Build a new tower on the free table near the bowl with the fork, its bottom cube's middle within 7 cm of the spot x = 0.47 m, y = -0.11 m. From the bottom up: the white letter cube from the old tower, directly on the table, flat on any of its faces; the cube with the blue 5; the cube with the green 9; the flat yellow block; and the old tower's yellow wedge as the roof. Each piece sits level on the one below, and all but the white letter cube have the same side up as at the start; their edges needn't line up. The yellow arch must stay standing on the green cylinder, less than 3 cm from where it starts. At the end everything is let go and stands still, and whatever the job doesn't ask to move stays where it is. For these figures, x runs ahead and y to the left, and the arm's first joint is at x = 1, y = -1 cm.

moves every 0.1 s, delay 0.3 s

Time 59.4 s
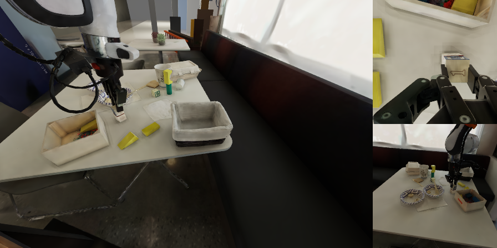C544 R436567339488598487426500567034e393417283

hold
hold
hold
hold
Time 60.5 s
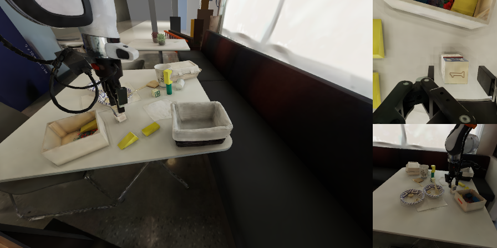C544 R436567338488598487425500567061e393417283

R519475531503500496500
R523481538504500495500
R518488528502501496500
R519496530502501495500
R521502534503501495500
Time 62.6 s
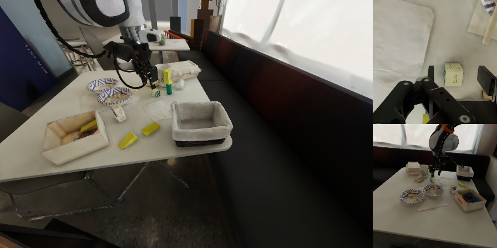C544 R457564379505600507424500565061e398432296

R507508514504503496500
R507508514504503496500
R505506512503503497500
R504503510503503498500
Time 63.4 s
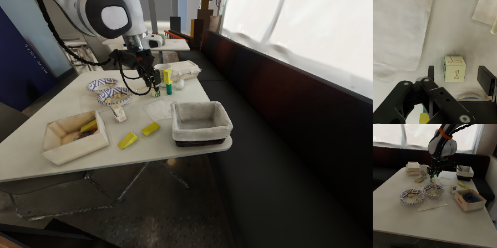C544 R460569383510599511424500565061e399436298

R502501506
R502501504
R501501502
hold
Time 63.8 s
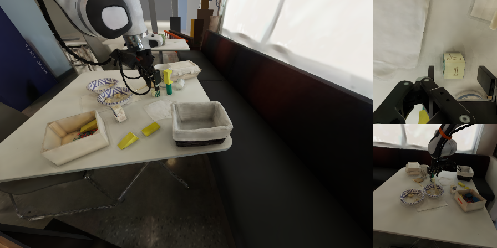C544 R460568384510599512425500566061e399436299

hold
hold
hold
R501507500
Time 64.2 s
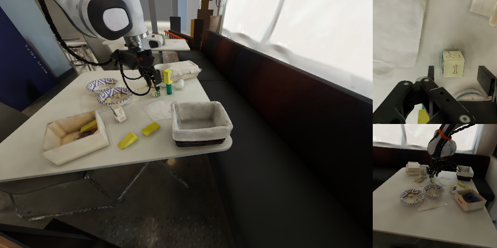C544 R461569385511599513426500567061e399437299

R502514502
R502519502
R503521503
R504518503
R504515503
R504509503
R503504502
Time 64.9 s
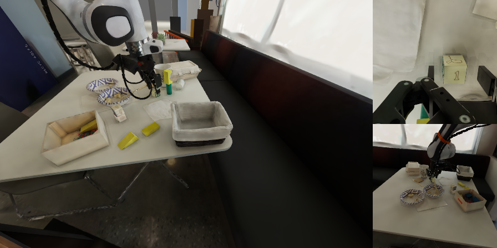C544 R461574385511599512425500566061e399440301

R503501502
R502499501
R502499500
hold
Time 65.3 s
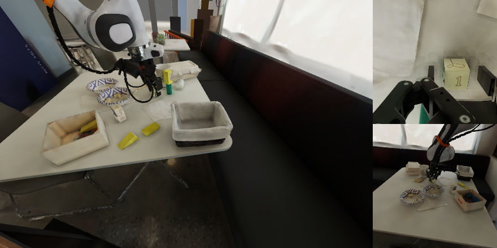C544 R461577386512599512425501566061e400443302

R501500499500500500460
R501500499500499500460
R500500500500499500460
R499500500500499500460
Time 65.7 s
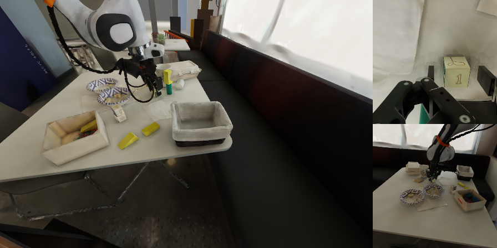C544 R461577386512599512425500566061e400443302

R500500500500499500463
R500500500500499500470
R500500500500499500470
R500500500500499500470
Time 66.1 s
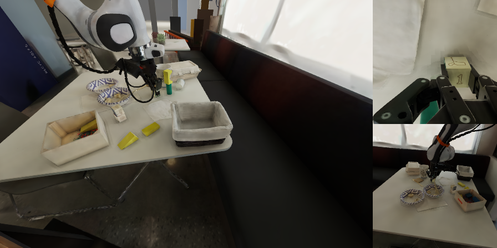C544 R462577386511599513425500567030e400443302

hold
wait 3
R500488499
R500476499
R492461485
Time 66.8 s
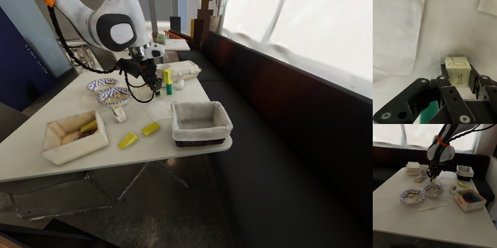C544 R462577386511599513425500566030e400443302

R484448470
R476452455
R470460445
R467470441
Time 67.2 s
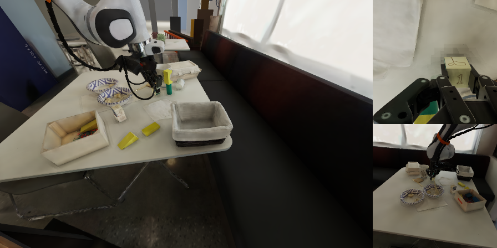C544 R462572387512598514425500566030e400440300

R473481452
R474484452
R475485451
R473484447
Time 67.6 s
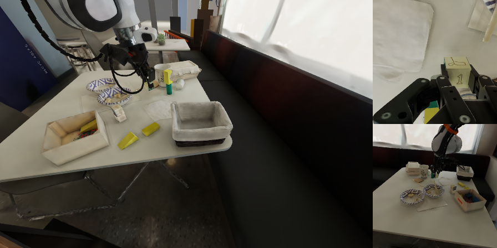C544 R456563377511598514425499566030e397428293

R479485457
R477483456
R476483454499502499490
R474482449
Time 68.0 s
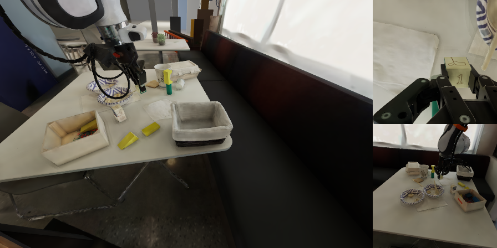C544 R451561367511599513425499566030e393421288

R478484458
R477486458
R478488459501503500490
R479490459501503500490
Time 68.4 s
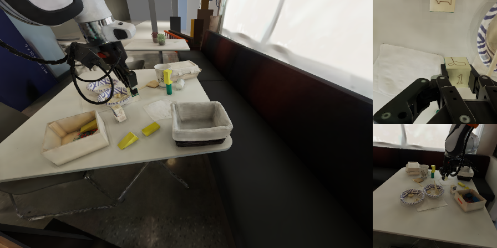C544 R445559356511599512424501565030e390415282

R480491462501503500490
R483490468500503500490
R487494475500503500490
R489497480501504500490
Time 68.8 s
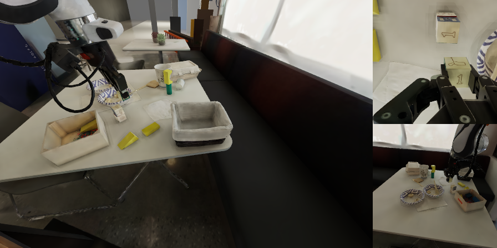C544 R441558348511599512424501565030e388411277

R492500484501504500490
R493502486501504500490
R494502488501504501490
R495503491501504501490
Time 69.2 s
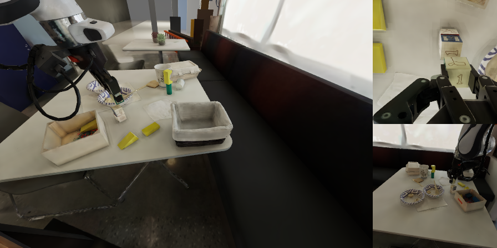C544 R437558342511599512424501565030e387409274

R496505493501504501490
R497505494501504501490
R498504494501504501490
R499503495501504501490
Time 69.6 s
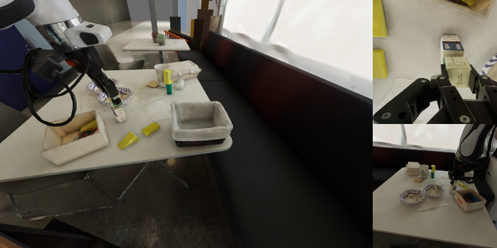C544 R436559340512599512424501565030e387409274

R499502495501504501490
R499501495501504501490
R499500495500504501490
R499500496500503500490
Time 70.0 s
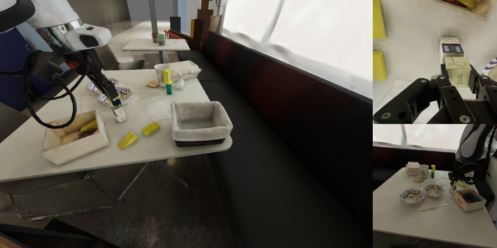C544 R436560340511599512424501564030e387409275

R499500497
R499499498
hold
hold
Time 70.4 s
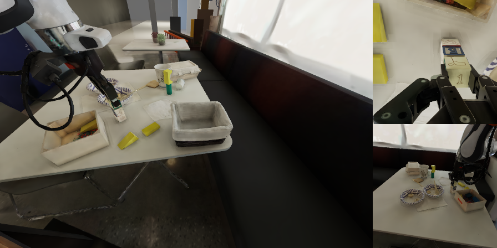C544 R436561339511599512425500566030e387409275

hold
hold
hold
hold
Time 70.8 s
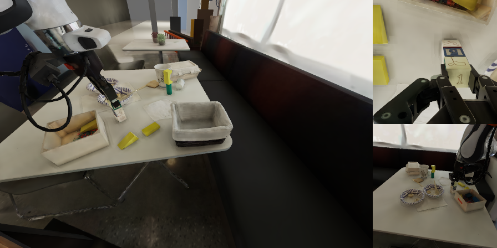C544 R436561338512599512426500567030e387409275

hold
hold
R500500500
R500502500
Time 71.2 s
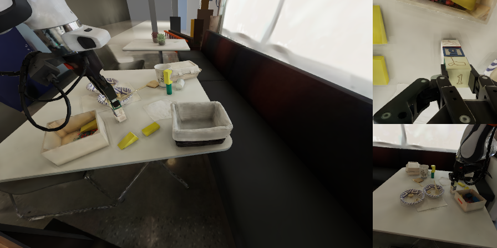C544 R436561339512599512426500567030e386409275

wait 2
R500502500500500500530
R500502500500500500530
R500502500500500500530
R500501500500500500522
R500501500500500500512
hold
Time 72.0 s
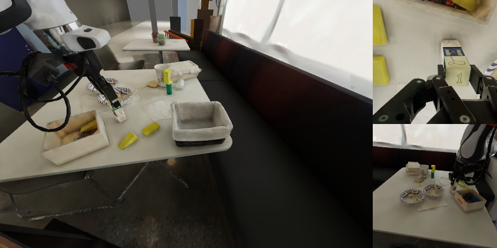C544 R436561338512599512426501567038e386409275

hold
hold
hold
hold
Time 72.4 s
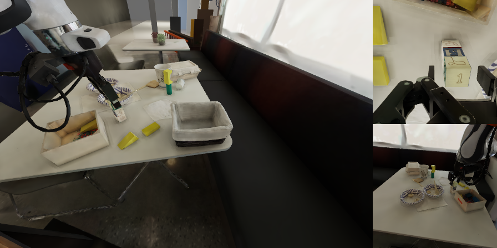C544 R435561338512599512426500567060e386409274

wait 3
R500488499
R499476497
R510469491499500501500
R520465483497499503500
R522468480496499504500
R530480478496497504500
R536491479495496504500
R539501480495496504500
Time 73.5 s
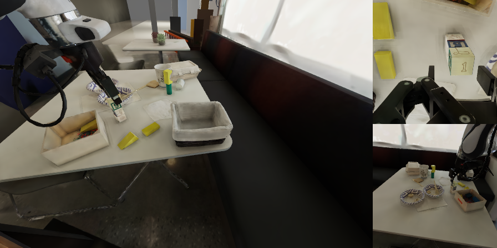C544 R438557338512598513427500569060e386407272

R541508483495497505500
R541515486495497505500
R540519489495497505500
R535526492495497505500
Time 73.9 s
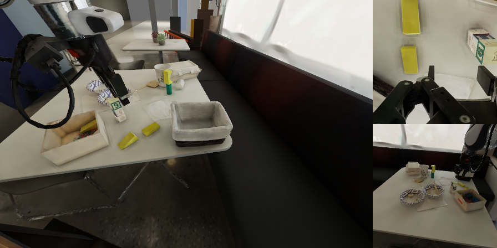C544 R448552331510599510427500569060e388405267

R529529495496496505500
R523528498496496505500
R519525500497497505500
R515519502498497504500
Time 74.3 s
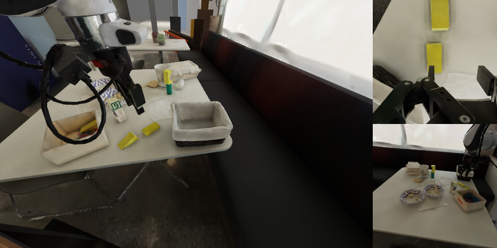C544 R461557325507600506428501569060e395409271

R510516503498497504500
R506513504498497504500
R504512504498497505500
R503510504498497505500
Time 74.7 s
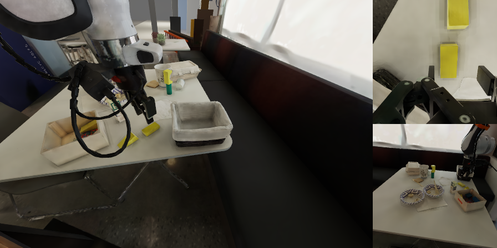C544 R467565323505600503427502569060e401415275

R503510503498497504500
R503510503498497504500
R502509503499497504500
R502506503499497504500
